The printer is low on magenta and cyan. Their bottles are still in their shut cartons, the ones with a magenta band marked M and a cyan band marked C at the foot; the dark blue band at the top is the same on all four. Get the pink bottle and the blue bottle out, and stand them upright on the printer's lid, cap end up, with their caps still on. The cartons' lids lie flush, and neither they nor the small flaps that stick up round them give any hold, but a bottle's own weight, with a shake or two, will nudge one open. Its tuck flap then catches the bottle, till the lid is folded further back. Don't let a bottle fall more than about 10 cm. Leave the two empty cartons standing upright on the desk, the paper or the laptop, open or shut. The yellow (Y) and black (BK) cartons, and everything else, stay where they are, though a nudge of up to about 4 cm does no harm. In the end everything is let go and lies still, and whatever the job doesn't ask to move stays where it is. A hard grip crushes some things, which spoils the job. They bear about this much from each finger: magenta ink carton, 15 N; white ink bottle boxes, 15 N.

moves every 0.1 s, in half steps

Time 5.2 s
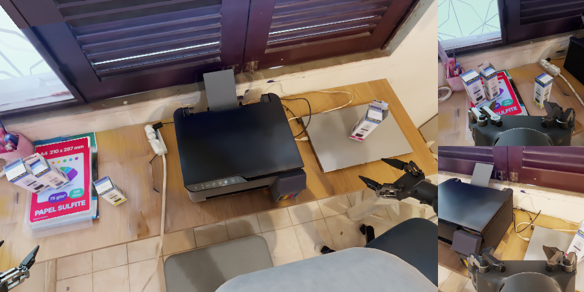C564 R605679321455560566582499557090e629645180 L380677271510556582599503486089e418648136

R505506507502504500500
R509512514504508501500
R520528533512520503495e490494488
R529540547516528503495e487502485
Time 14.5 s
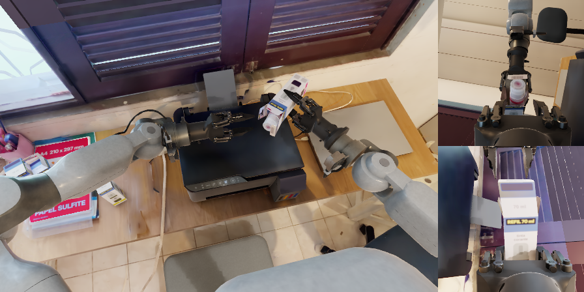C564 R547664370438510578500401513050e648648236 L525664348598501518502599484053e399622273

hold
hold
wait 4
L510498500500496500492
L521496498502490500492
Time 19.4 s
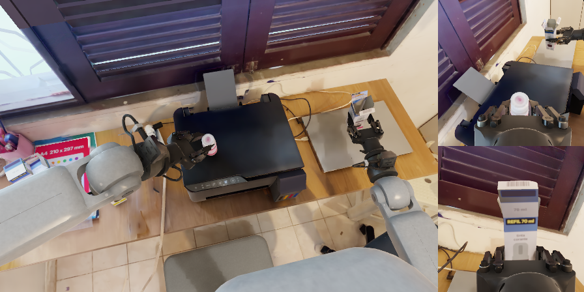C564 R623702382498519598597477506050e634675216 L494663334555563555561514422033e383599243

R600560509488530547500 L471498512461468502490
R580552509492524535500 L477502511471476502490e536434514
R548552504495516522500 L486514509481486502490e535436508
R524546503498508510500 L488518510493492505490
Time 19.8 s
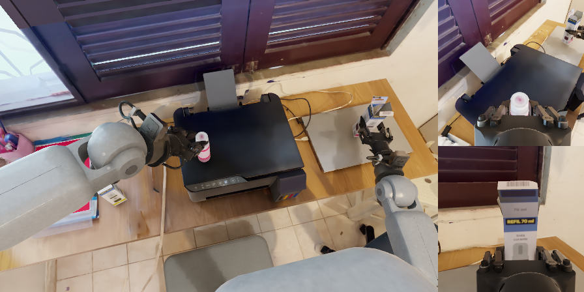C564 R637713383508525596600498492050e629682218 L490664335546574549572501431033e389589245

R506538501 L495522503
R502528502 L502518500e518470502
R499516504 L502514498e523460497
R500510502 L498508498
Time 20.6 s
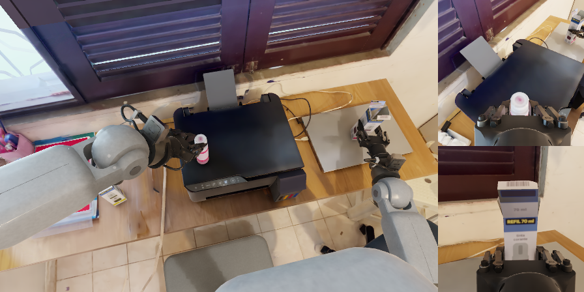C564 R637718383509525596600499491050e628684218 L489668336545574549573501432033e392583246

L502498498
L504498499
L504498499
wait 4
L500504498
L500508500
L498512500
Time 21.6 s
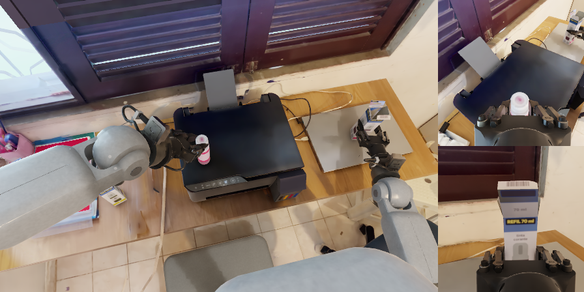C564 R637718383508525596600499492050e628684218 L490668335546574549573500431033e393582246

L496512501e519472498
L496512501e525464499
L494512501
L496514499
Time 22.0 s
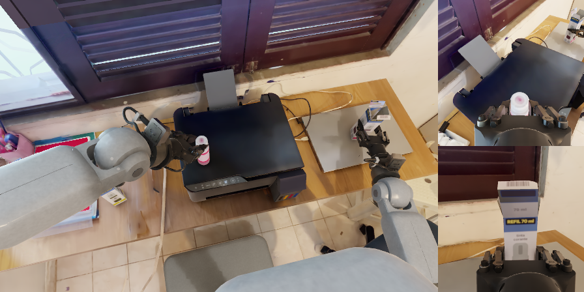C564 R637718383508525596600499492050e628684218 L490670336546574549573501431033e396578246

L498512500
L498512500e514484503
L496514501e516480501
L494516499
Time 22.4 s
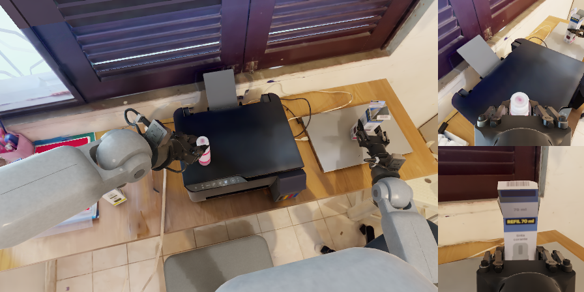C564 R637718383508525596600499492050e628684218 L490671336546573550573501431033e398577247

L495514497
L500500500500500500490
hold
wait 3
R498500500500500500526 L498504500500500500528
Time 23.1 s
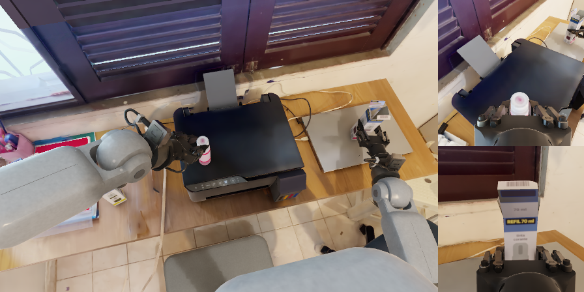C564 R637719383508525596600500492053e628684218 L490671336546573550573501431035e398576247

R498500498500500500526 L498504500500500500529
R500498498500500500520 L498504500500500500522
R500496500500500500506 L500502500500500500506
R500494492 L497492497
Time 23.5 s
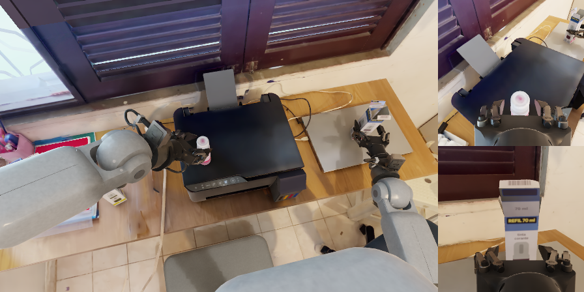C564 R637718383508526596600500492076e628684218 L490672336546573550573501431059e398576246

R500492482 L493484492
R498486461 L485464484e500476461
R496480444 L478450477e499468447
R496478434 L460444477500496502500
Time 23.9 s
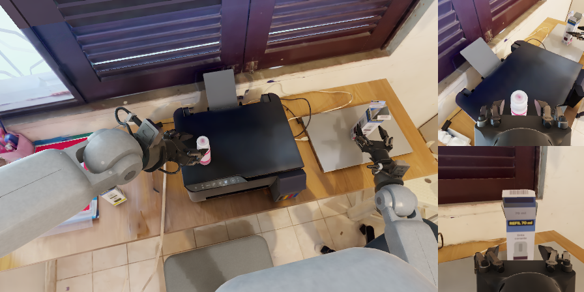C564 R636715375508525596600499492076e627682211 L487665332546574549573501431059e396573238

R497478430 L446448474500492500500
R496484444 L423472477507482497500
R499490459 L406496480509474498500e460520408
R498496479 L386528480511468498500e456536409
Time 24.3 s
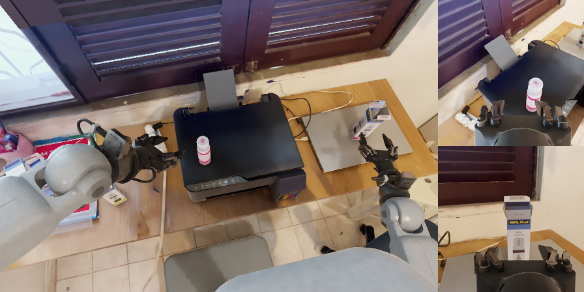C564 R636712366508525596600499492076e626679201 L470660329539571559582503443059e389577221

R500500490 L374538485513464497500
L369552482511462494506
L370548484513462495506
L372548485514460493506
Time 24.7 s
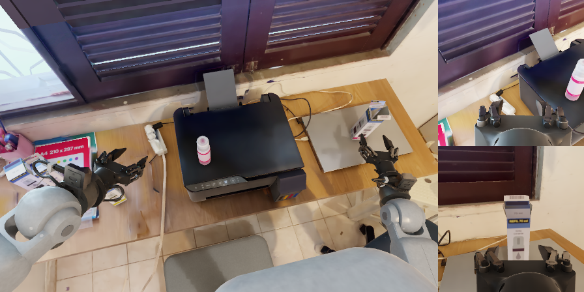C564 R636712365508526596600499492076e625679200 L442669326522563575594506468065e379594203

L374548485514460493500
L374554485513460495500
L378558488515458497500e510504455
L372568485516456499500e511468486
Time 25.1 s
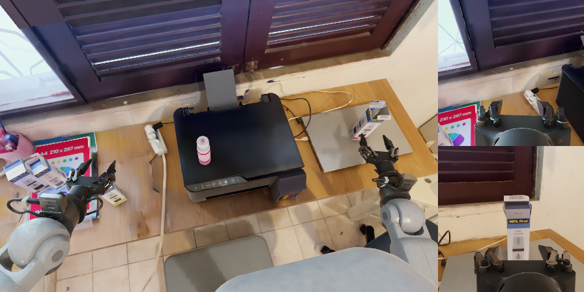C564 R636712365508526596600500492076e625679200 L416679325500552585600505497066e375610189

L374580479512454501500
L376586479512454501500
L381586481514454501500
L379590480512452501500
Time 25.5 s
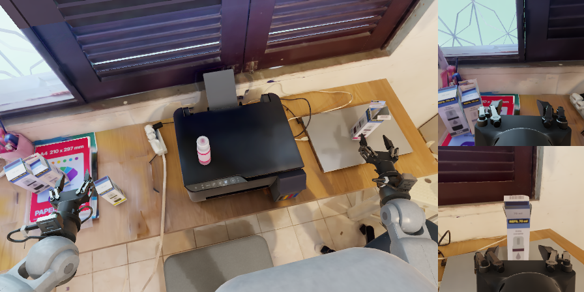C564 R636712365508526596600500492076e625679200 L391695321470543586595504531066e374618190

L379588480514452501500
L391576485514458503500
L403570483510464502500
L433546490508474500500
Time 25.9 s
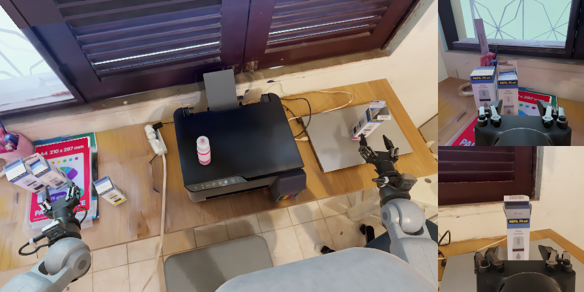C564 R636712365508526596600500492076e625679200 L372709319447535578583501556066e374637191

L455532492504482501500e509554494
L478512497502492500500e508532493
L488504499
L496498501
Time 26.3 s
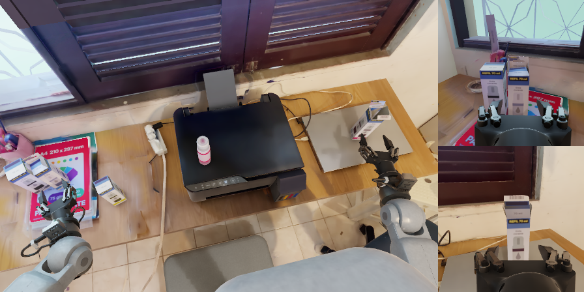C564 R636712365508526596600500492076e625679200 L368711318443533575580500560066e375644190

hold
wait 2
L495506505
L489512512
L478518524500498500500
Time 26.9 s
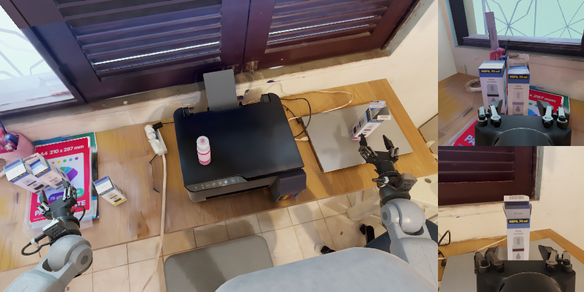C564 R636712365508526596600500492076e625679200 L366713320443534575580500560066e376647190

L471524533
L465524540
L461524541
L463522539
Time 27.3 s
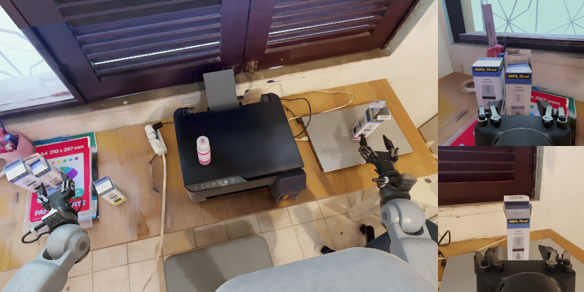C564 R636712365508526596600500492076e625679200 L361718328443534575580500560066e378657192

L466522536e517552516
L474514525500498502495e514540511
L480508516502496500495
L490500510502498500491
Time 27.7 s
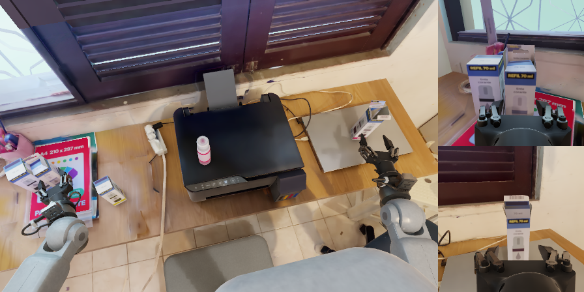C564 R636712365508526596600500492076e625679200 L356722332442534574579500561062e381664195

L495498503500500500491
L498496502500500502491
L498496502500500500491
L500498502500500500492
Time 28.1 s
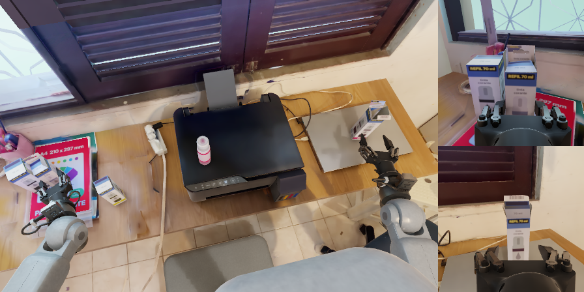C564 R636712365508526596600500492076e625679200 L356722332442534574579501561051e381664195

L500498500500500500494
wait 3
L500498500500500500507
L500484500
L500472500
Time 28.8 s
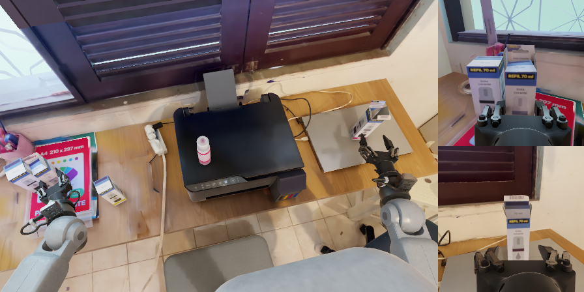C564 R636712365508526596600500492076e625679200 L356720332442534574579501561049e380662195

L500436502
L502410502
L501376504
L505362505e483438486
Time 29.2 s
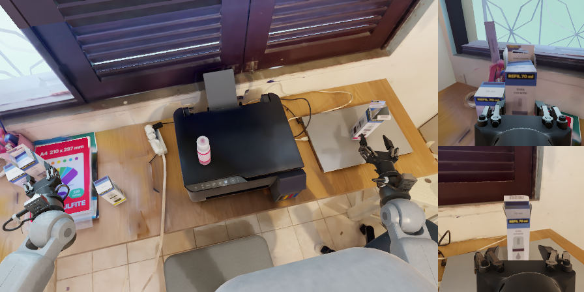C564 R636712365508526596600500492076e625679200 L356702332442535573579501562049e377652193

R490496498502496500500 L510364508503504507500e488448489
R479490493504494499500 L516378510500506508500
R451480481509486494500 L527418516497514516500
R424472472514478493500 L535436526497518526500
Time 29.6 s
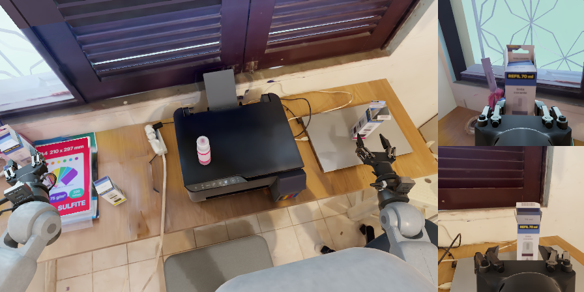C564 R628707363501520598600497499076e625677197 L359680334443530577582510557049e375645192

R398468460518470492495 L549480529491524533500e504530509
R383462454522464491495 L560498533488528536500
R376462451521462488491 L560510533488528536500
R377462451521464488492 L560508535490528537500
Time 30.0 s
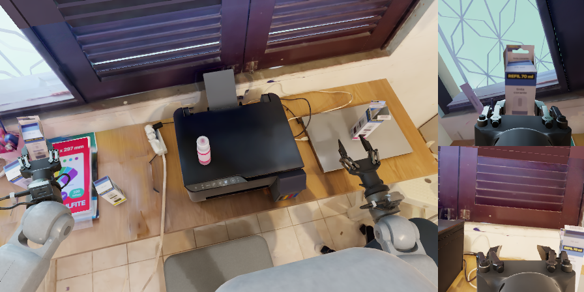C564 R604698355477504597596487523069e623674191 L370678341452521585585537538049e376650195

R373458452523464489491 L560508535488528538500
R373458452523462489493 L558510537487528540500
R375458453523462489491 L558508537490528539500
R375458455523462489494e495512505 L556510535488526538500
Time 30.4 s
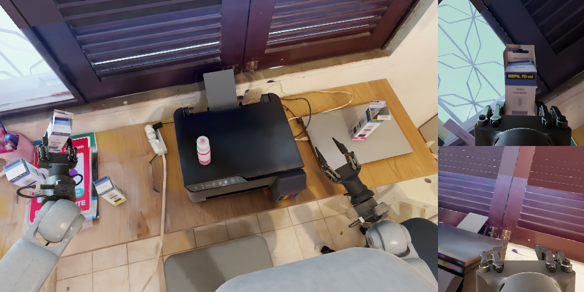C564 R579689345451491587585473545059e623673189 L382679348465516592575563517049e376653198

R374460459523464487493e488526510 L562508534486528544500
R381456462525468487500 L568504535488530548500
R388464468525472487500 L576508535488532555500
R392474471526474485500 L583506534489534559500
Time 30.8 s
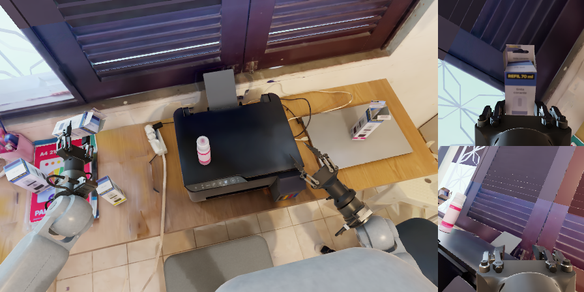C564 R555682337433484572570456556053e621678192 L397679356481514597547588497049e376655204

R393478473526476485500e470552524 L589506533489536563500
R395478473526478485500e460558522 L591504534490536565500
R401474477527482487500 L593502534492536566500
R399476476528480485500 L595502533492536566500e505516544
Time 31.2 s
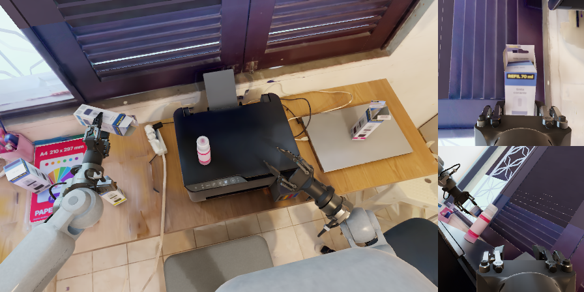C564 R534679331420481557555438556053e616687197 L416680362500516599497599484049e376655212

R399478474526480485500 L594492528502532566500e510522541
R401478475526480485500 L593482526513530562500
R403478475525480487500 L595474516524528558500
R405478476525480487500e477540550 L592462511537526555500
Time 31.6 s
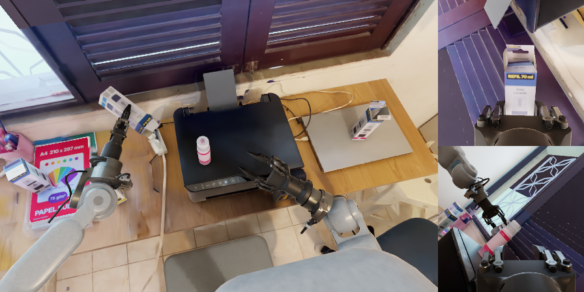C564 R515677325411483542539423551053e613694206 L435674366515505599451587503049e377659219

R407478476525482487500 L594460508544526552500e519536527
R409478476525482487500 L591460507546526551500e523542527
R409478476523482487500 L589460507546524551500
R409478476523480487500 L584458508548524551500
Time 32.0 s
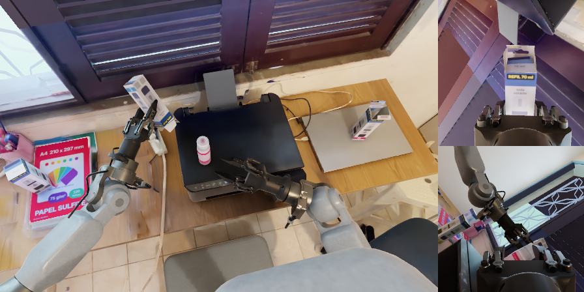C564 R497674320405487528525412542053e609700216 L454664367537482591427554541049e381664225

R419478478521482490500e495518572 L578460509541522546500
R428482483519486490500e494514566 L563466511537518539500
R452490488514490493500 L543476507525512526500e517522524
R467488491509492496500 L525488507515508517500e516524514
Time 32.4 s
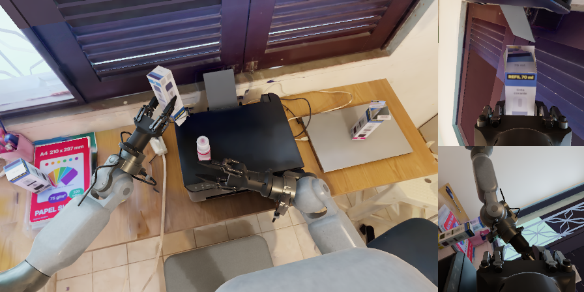C564 R485672316402490518516407534053e607703227 L467658368554473580423524559049e384667232

R484496497505496497500 L509494504507504508500
R494498501 L499496504
hold
hold
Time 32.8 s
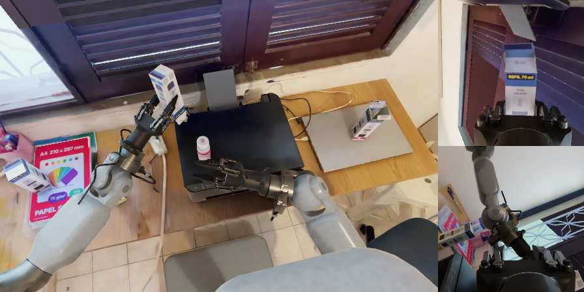C564 R483671316402490517515407533053e607703229 L467657368555473579423521561049e384668233

hold
hold
hold
hold
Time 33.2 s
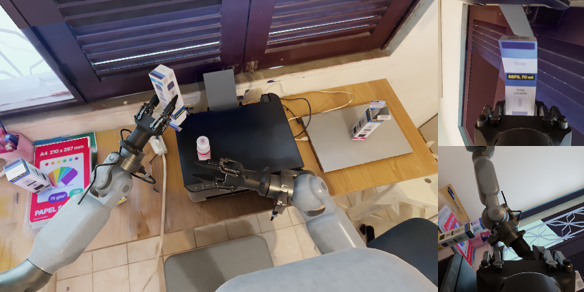C564 R483671316402490517515407532053e607703229 L467657368555473579423521561049e384668232

hold
L497504495493500494500
R498502500 L494506489486500487500
R496502501 L488512471471500475500
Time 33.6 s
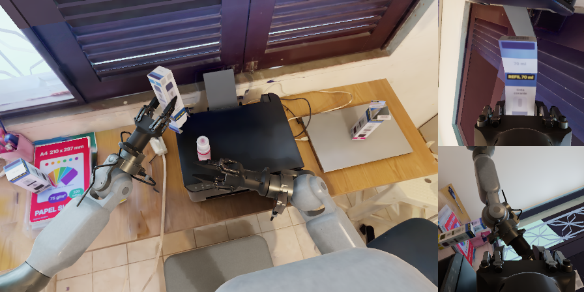C564 R483671316402491517514406532053e606704229 L466658367553475581425532558049e383667230

R494500501 L482516459459502465500
R491500502 L481516445450504455500
R489500502 L480520439443502449500e479476426
R489500504 L480522432441500449500e479470424
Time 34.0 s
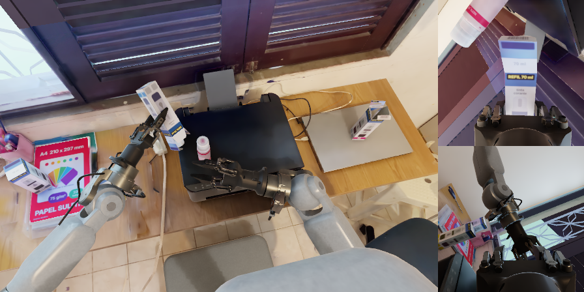C564 R482672317402491517514406532053e605704230 L461664357547491588444574538049e379662217

R489498504 L480518430443498449500
R489500504 L477520428443492451500
R487500501e478512497 L477524426443490451500
R489500502e477512495 L480520430448490456500
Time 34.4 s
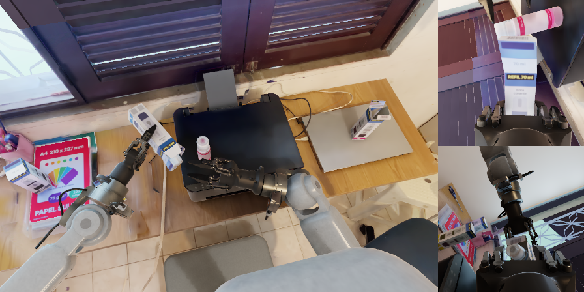C564 R479672317402491517514406532053e603706230 L455669343542512590476597498049e375651204

R491496502 L480520440455488464500
R493496503 L486512458469492475500e495460466
R496498501 L494508470481496486500
L495504487491498494500
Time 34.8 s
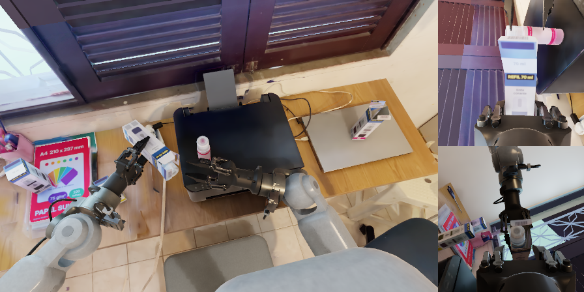C564 R478672317402491517514406532053e601707231 L452672336541523588493597477049e374643197

L499502496
hold
hold
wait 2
R489500502502504502492
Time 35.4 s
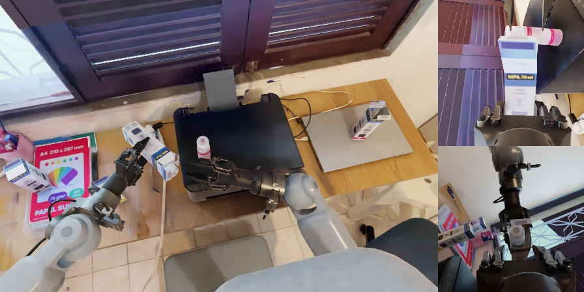C564 R478672318402491518515406532052e600707230 L452672336541524588494597476049e374643197

R479498502503506503492
R462492494503506505489
R450486487503506505493
R444478474501504506495
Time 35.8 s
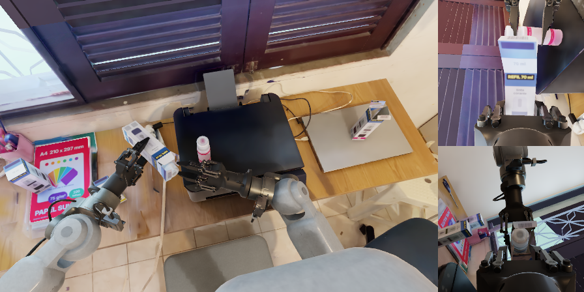C564 R470672317403489522517406529042e593710227 L452672336541524588494597476049e374643197

R444472465
R456474466
R469478471
R484488480
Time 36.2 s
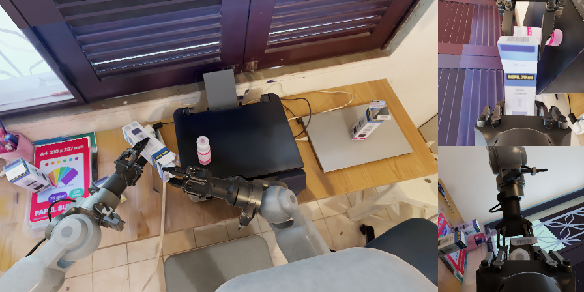C564 R463668312403488522519406529040e587712225 L452672336541524588494597476049e374643197

R490494488
R507504506
R521510519
R525514528
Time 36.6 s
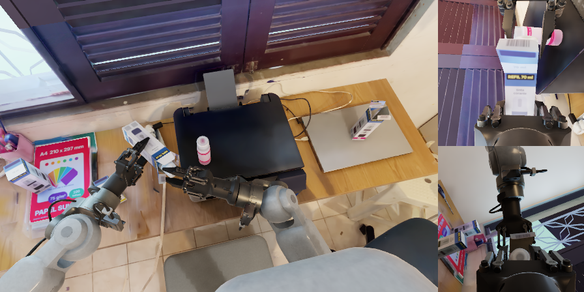C564 R464669313403487522519406529040e587712225 L452672336541524588494597476049e374643197

R523512527
R515506517502500498482
R509504508502500498482
R503500503500500500487
